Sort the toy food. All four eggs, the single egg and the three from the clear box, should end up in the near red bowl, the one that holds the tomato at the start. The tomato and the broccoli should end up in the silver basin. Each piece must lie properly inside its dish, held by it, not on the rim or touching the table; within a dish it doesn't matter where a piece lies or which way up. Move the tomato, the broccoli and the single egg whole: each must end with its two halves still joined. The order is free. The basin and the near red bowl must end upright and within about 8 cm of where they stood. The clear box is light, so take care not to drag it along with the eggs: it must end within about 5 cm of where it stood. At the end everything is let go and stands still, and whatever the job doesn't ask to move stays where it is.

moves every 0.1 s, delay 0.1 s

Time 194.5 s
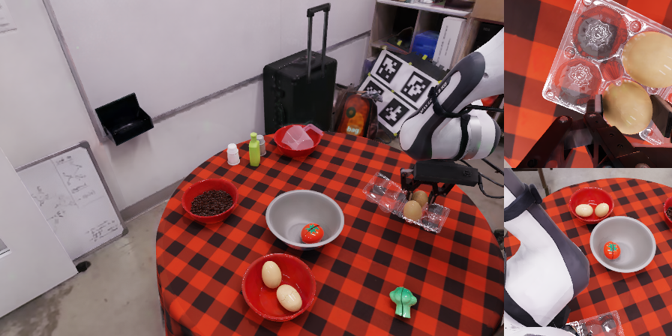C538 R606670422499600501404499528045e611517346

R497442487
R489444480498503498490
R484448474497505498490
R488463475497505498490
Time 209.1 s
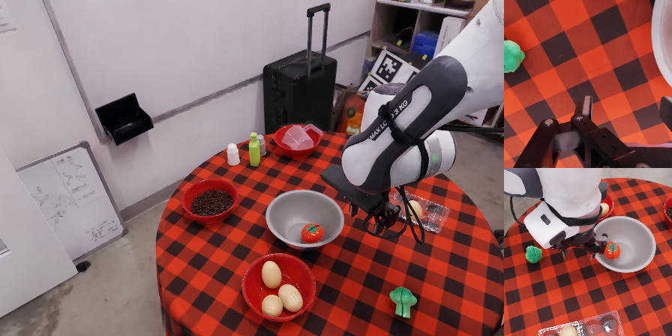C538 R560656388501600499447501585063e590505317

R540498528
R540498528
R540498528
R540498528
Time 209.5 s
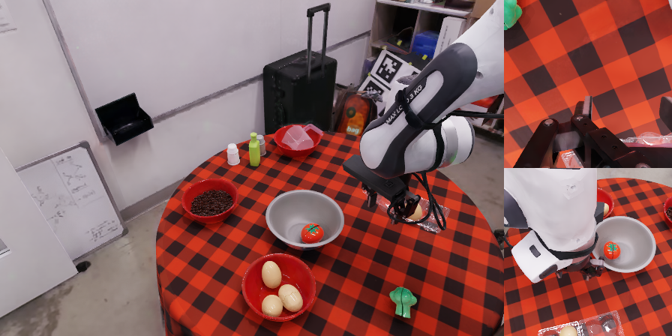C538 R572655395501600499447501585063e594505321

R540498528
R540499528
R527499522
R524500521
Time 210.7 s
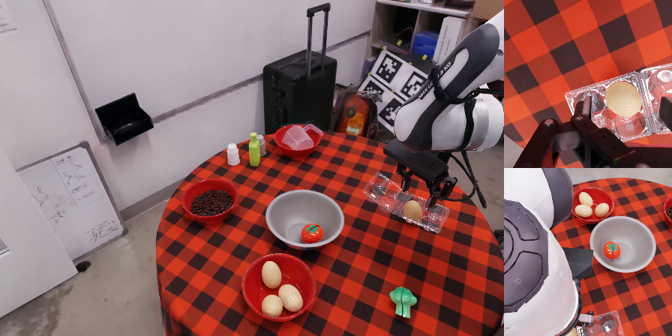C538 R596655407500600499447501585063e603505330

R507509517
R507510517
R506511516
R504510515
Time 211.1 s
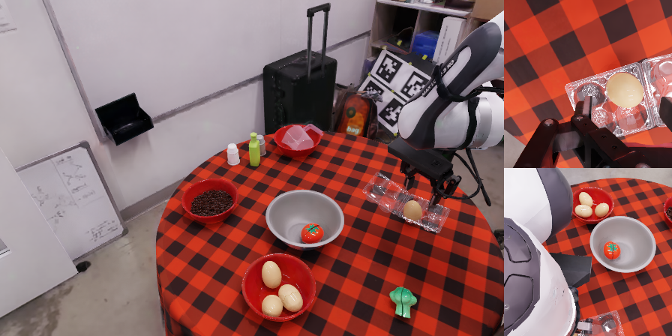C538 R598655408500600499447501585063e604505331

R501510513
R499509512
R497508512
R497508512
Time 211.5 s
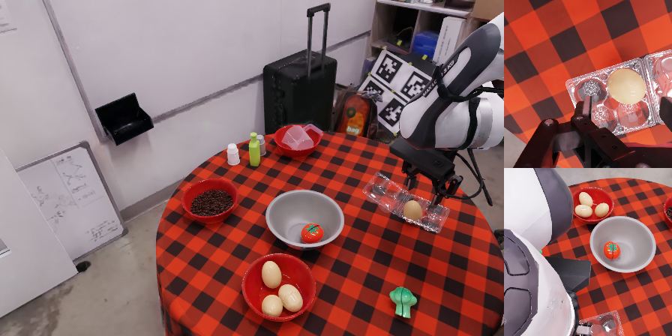C538 R599656409500600499447501585063e604505332

R498507512
R499507511
R500506508
R500504504
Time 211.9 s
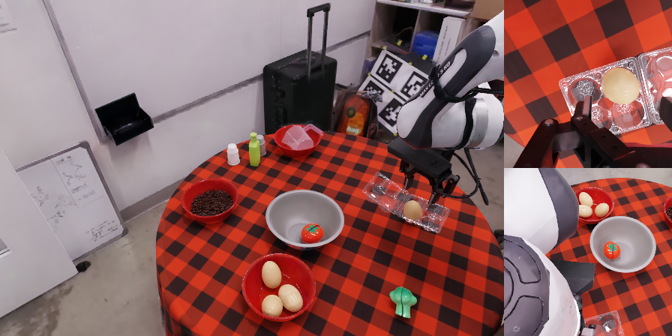C538 R599658411500600500447500585063e603507333

hold
R499499499
R499497498
R499497498
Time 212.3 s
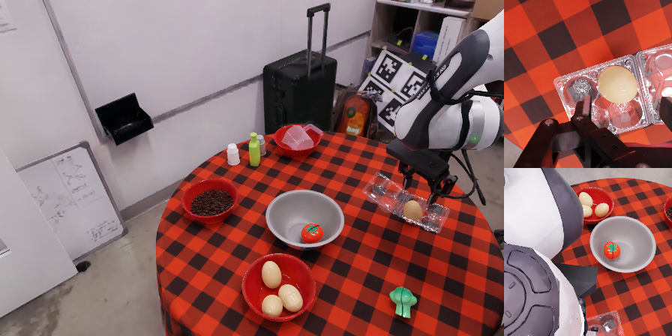C538 R599658412500600500447500585063e603508334

R500497497
R500497497
R500497497
R500497497
R500497497
R500497497
R500497497
R500498497
R501499497
R501500498
R501500498
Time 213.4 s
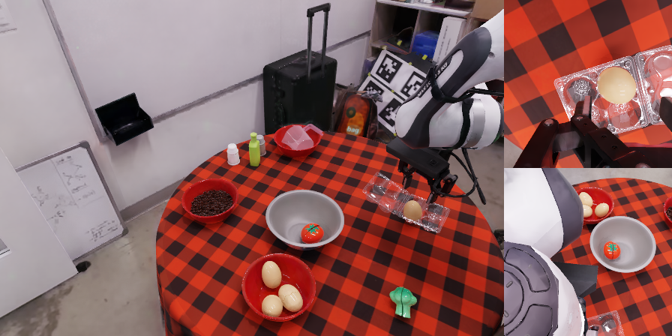C538 R598658412500600500447500585063e603508334

hold
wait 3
R499511503
R499523505
R499534505
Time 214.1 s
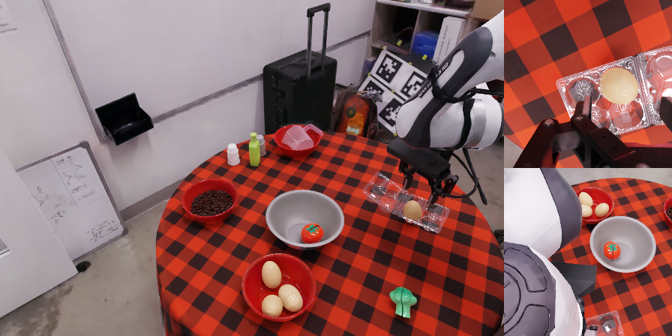C538 R598658411500600499447500585063e603509334

R499544506
R501545509
R502542511
R502532512503500499500
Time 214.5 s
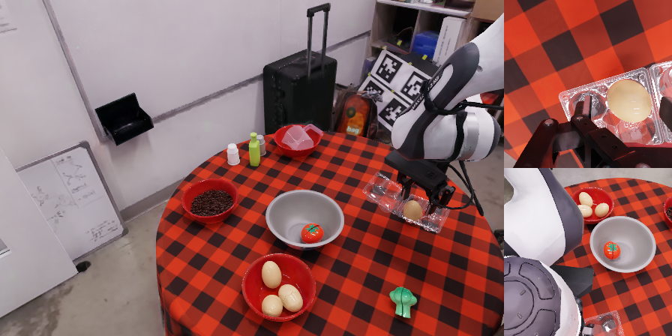C538 R598667409500600497447502585063e602513337

R500523513503500500500
R499516513503500500500
R499511513503500500500
R499510513503500500500
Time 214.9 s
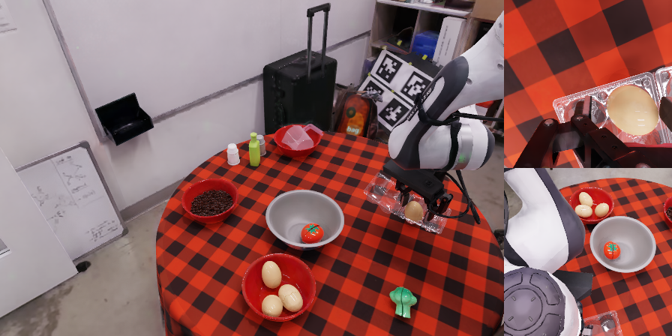C538 R599671409500600497447503585063e601516339

R500510512
R500510511
R501510509
R501508507501500500460
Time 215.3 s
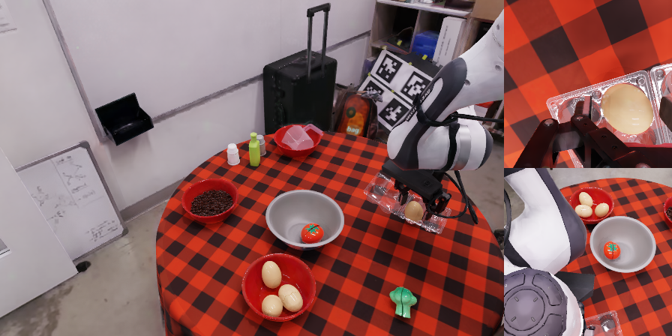C538 R599672411500600499447501585063e601517340

R500504504501500500460
R499501502501500500460
R498498500500500501460
R499498498500500501460
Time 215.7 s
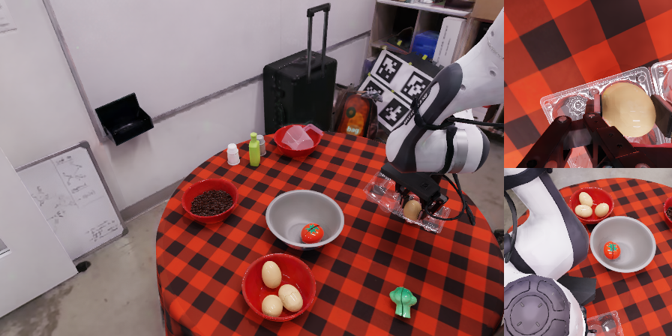C538 R599674412500600500447500585046e601519342

R499498498500500500460
R500498498500500500460
R500498498
R500498498
R500498498
R500498498
R501492496
R502486494
R501472494
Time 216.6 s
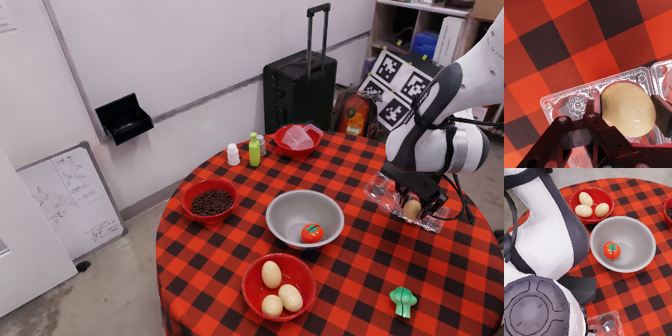C538 R599673412500600500447500585046e601518341

R500460493
R491455488
R482456481
R485468479497501499490
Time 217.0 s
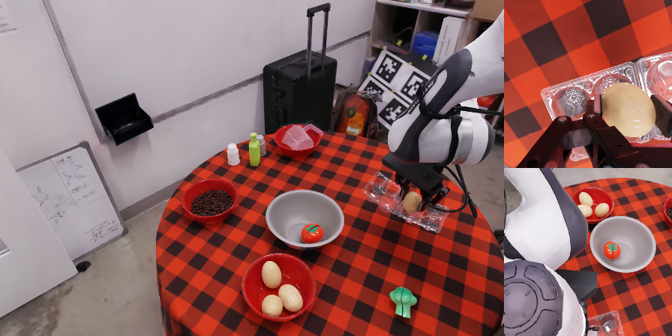C538 R596664413499600503446497584046e601513337

R492480482497502499490
R502490486496502498490
R508495490496502497490
R509496493497502497490
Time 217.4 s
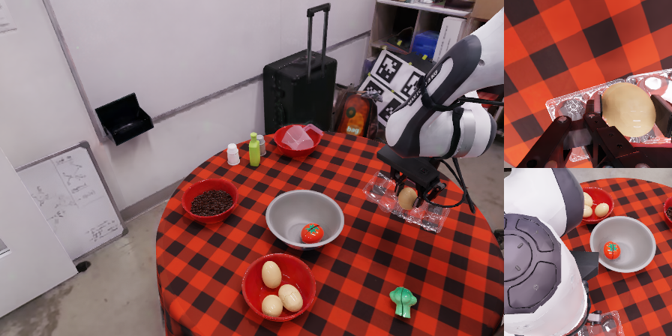C538 R592660410498600502445497584046e601508333

R507496494497502498490
R503496495498502498490
R501496496
R499497497
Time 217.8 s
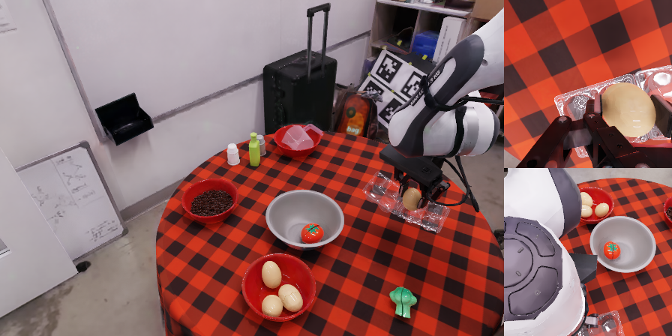C538 R594659409500600500447500585046e601508332

R499499498
hold
hold
hold
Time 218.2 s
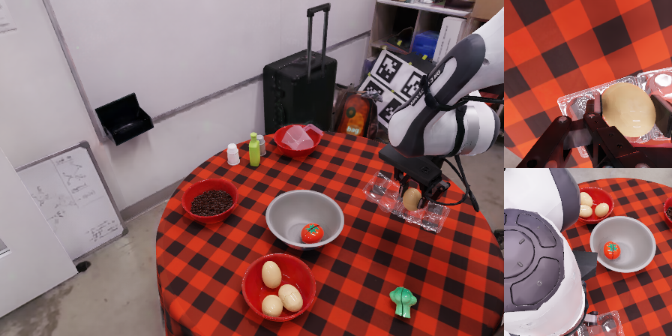C538 R594659408501600500447500585046e600508331

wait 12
R493499497
R485497492
R473495485500499501490
R462493479500498501490
R456491474
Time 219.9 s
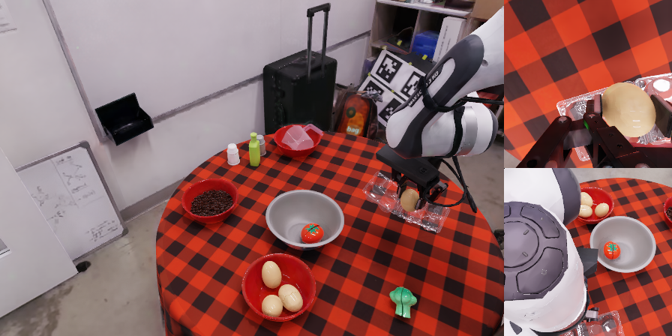C538 R589658406500600500446500584046e599507330

R456490472500498500490
R457489471
R460489471500499500490
R461489471500499500490
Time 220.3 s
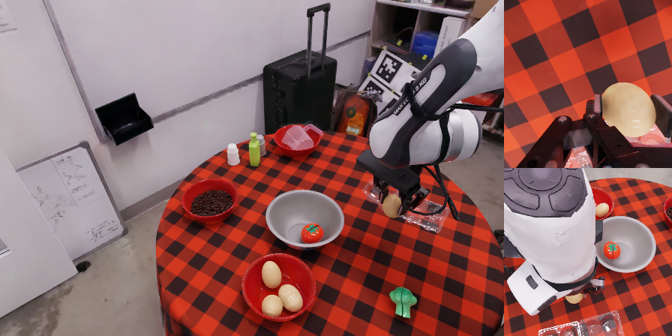C538 R575656399500600500443500582046e595506324

R463489472500499499490
R463489472499498499490
R463489472
R463488473499498499490
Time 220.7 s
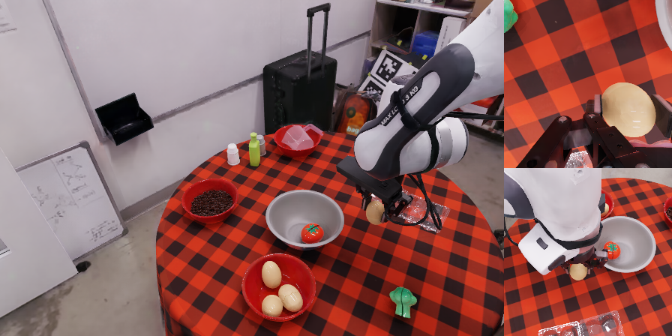C538 R563654392500600500441499581046e593504319

R463488474
R462488475500498499490
R461489476
R461489476499498499490
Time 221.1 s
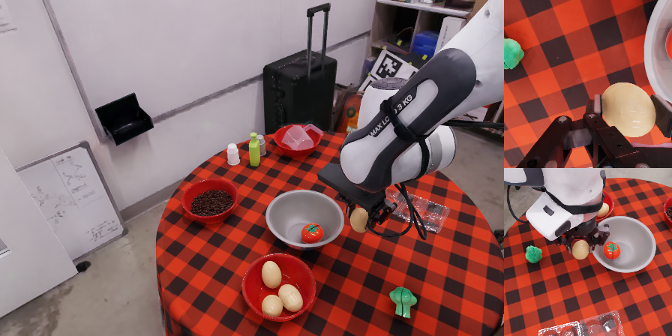C538 R552652384500600501439499579046e590503313

R460489477
R460489478499498499490
R460489478
R460491478500498499490
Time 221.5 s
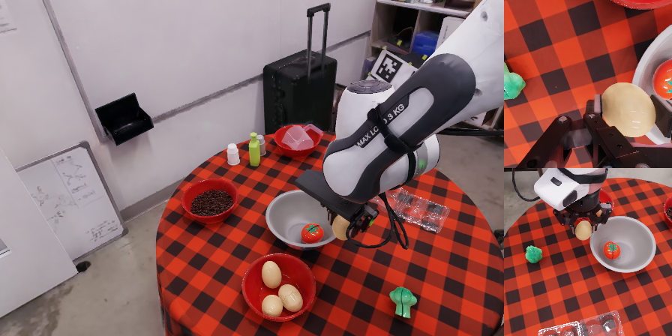C538 R541649378499600500436499577046e588503309

R459492478
R459496478500499499490
R458499479500499499490
R458508481
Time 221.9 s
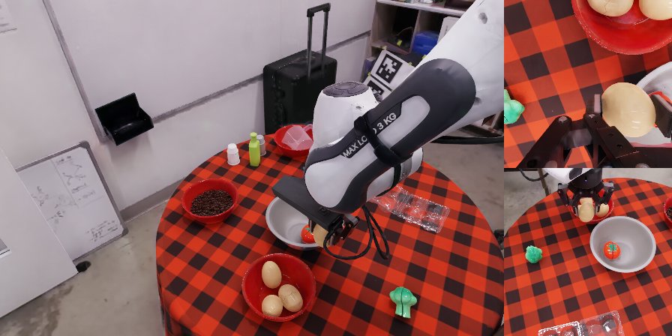C538 R528646370498600500434499575046e586504305

R458516483500499498490
R463530486
R468539488
R478534493
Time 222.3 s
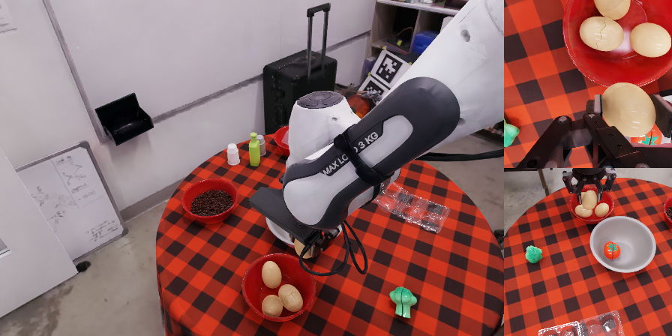C538 R519649366499600500433499574046e582506303

R484536497
R488533501
R489532501
R489527502
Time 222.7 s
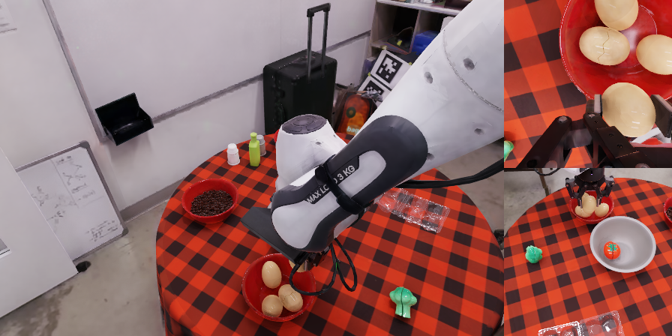C538 R517658364502600500433502574046e577513304

R489524501
R490521501
R490519500
R491516500
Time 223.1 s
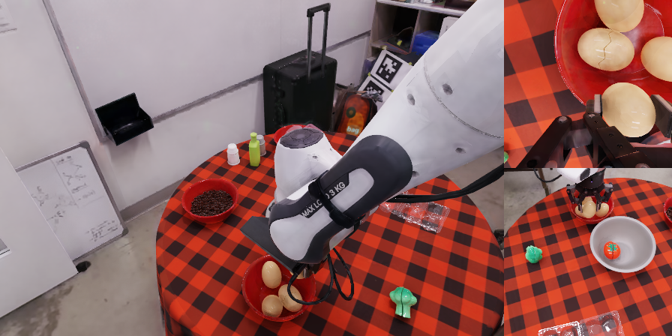C538 R517663363503600500433502574046e574517304

R489514499
R487513498
R485512498
R485511498
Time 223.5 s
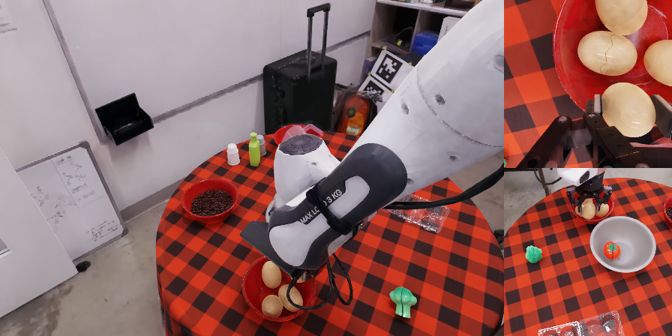C538 R517665363502600500433502574046e574518305

R486511499
R488510500
R490509500
R491508500500501502518
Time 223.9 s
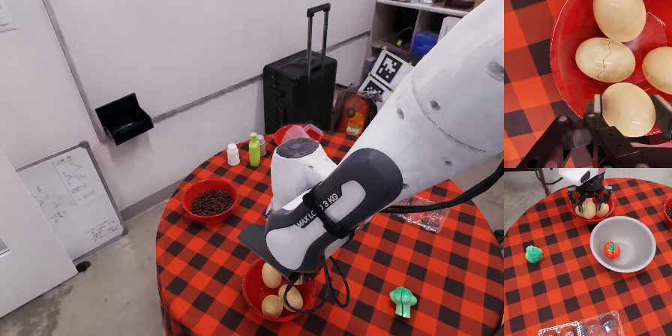C538 R515666362502600500432502574046e573519305

R491507500500501502518
R492506500500501502518
R494505501500500502512
R497503501
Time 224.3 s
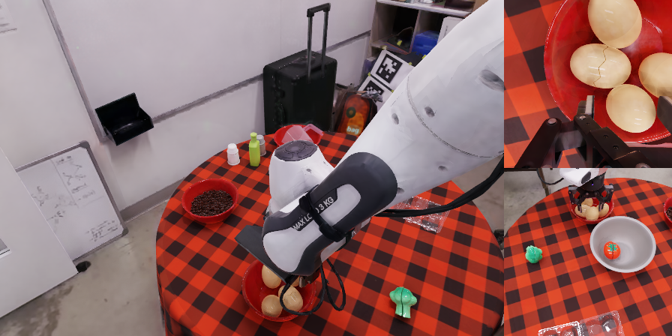C538 R513668362500600500433500575064e572521305

hold
hold
hold
R501498499
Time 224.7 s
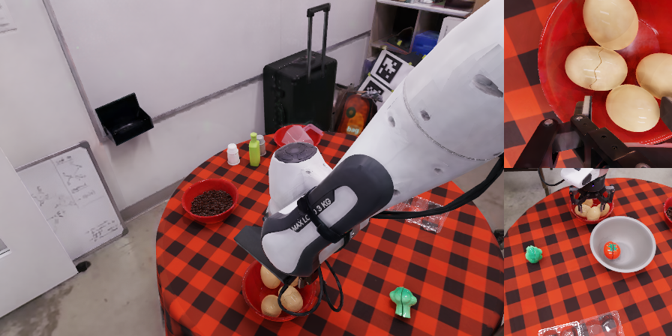C538 R513669363500600500434500575063e572521305

R501498499
R501498499
R501498499
R501498499
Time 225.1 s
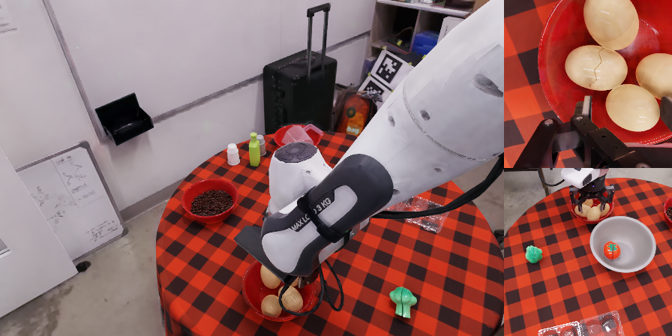C538 R513669363500600500433500574063e572521305

R501498499
R501498499
R501498499
R501498499
R501499499
R501499499
R501499499
R501499499
R502499499
R502499499
R502500499
R502500499
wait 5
R502492499
R504484498
R507472498
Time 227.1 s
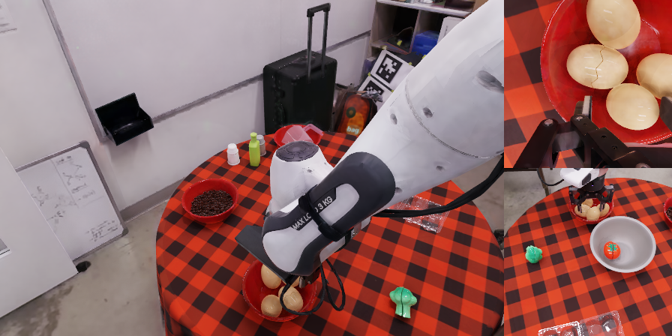C538 R513667362500600500433500574063e573519305

R510461499
R520459499500499499515
R531461498500497498515
R542471493500495497512
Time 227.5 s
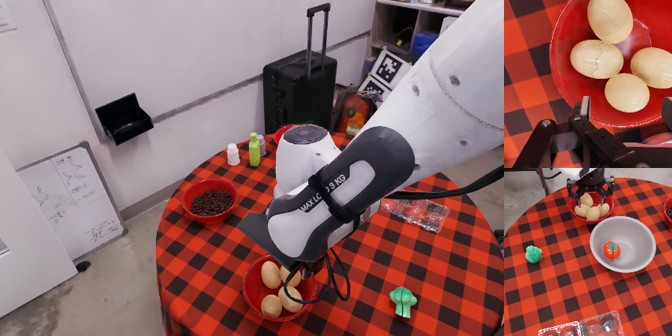C538 R515658363497600500433498574074e578513304

R548481490500493496500
R551489489501492496500
R550495490502491497500
R549499491503491498500
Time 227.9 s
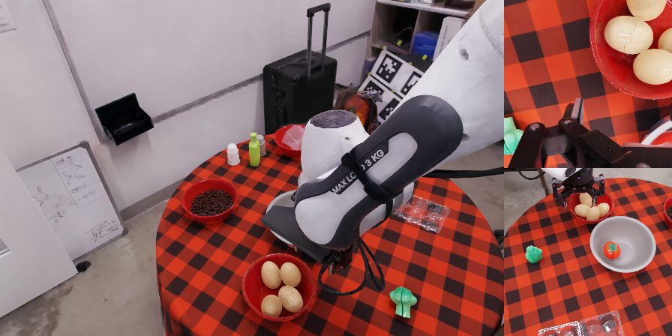C538 R529654360499600498428501570078e584505303

R548501492502490499500
R548501493502490500500
R547501493501490500500
R545502492501491500500
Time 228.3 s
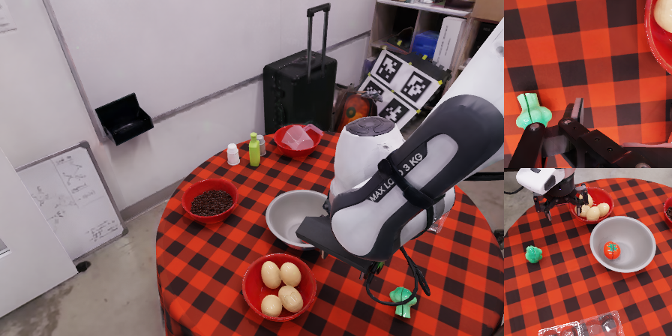C538 R541656357501600499422501563078e588501303

R543502492501491501500
R542503491501491501500
R542503491501491501500
R529501495501494501500
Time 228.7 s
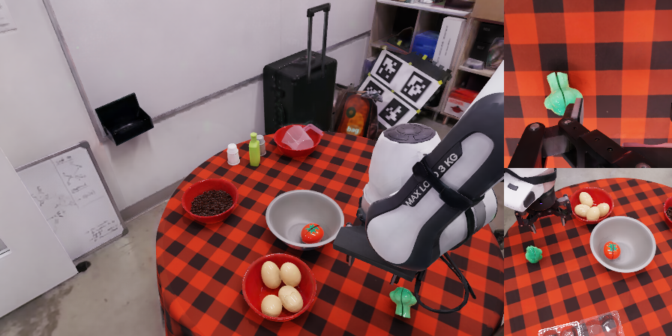C538 R557658354501600499416501554078e593498306

R526502496501495501500
R522502497501496501500
R521503497501496501500
R516502499
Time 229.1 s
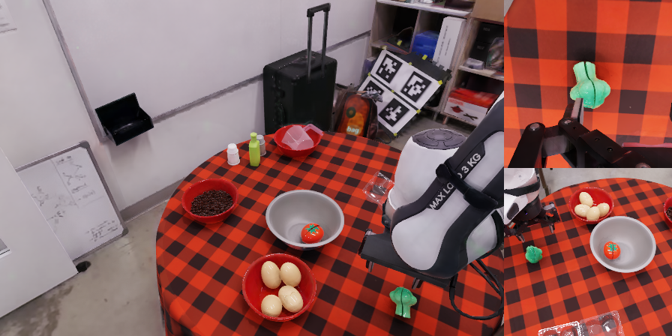C538 R565659352501600499413501550078e596496308

R513503500
R510504501501499501500
R509504501
R508505502501499501500
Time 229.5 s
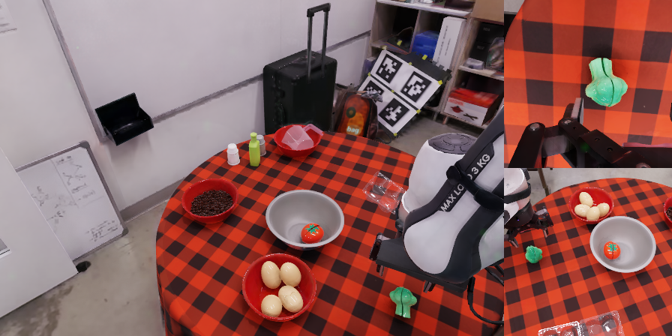C538 R569660351500600499412501548078e597496310

R508505502
R507505502501499500500
R507505502
R506505503
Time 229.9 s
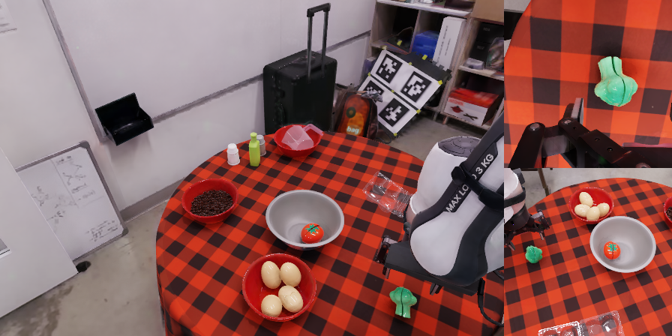C538 R572661350500600499412501547078e598496312

R503505503
R501504504
R500504505
R499503505
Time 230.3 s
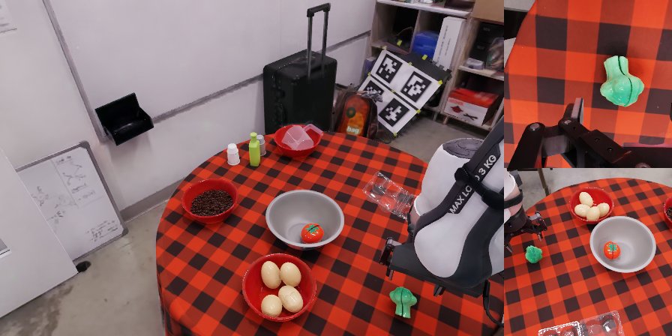C538 R573661349500600499411501546078e599496312

R499503505
R499503505
R499504505
R499504504
R499504503
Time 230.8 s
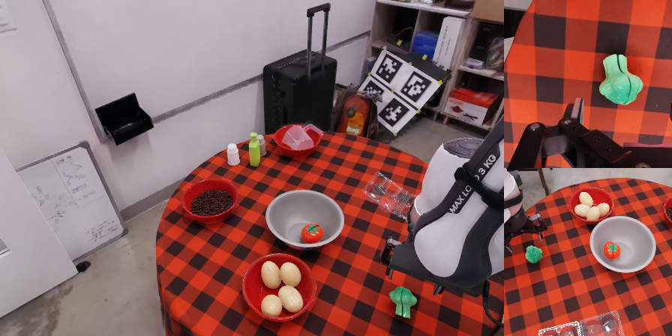C538 R573661350500600500412500547078e599496312

R499504503
R498503502
R498502502
R498501501
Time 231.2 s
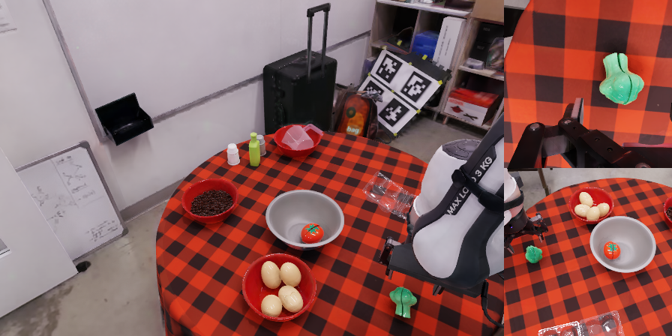C538 R573662351500600500412500547078e598497313

hold
hold
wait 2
R498509500
R495519500500502500500
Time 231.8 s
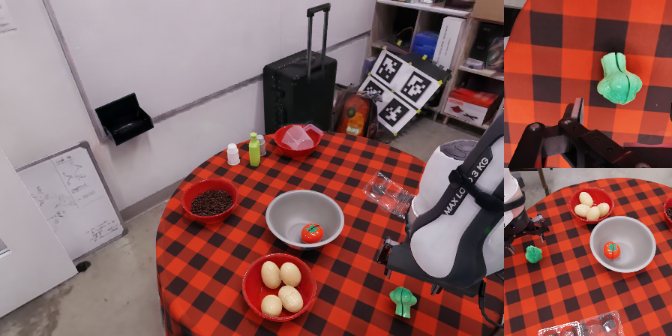C538 R573662351500600500412500547078e597498314

R495529501
R497536501
R500536501
R501533501
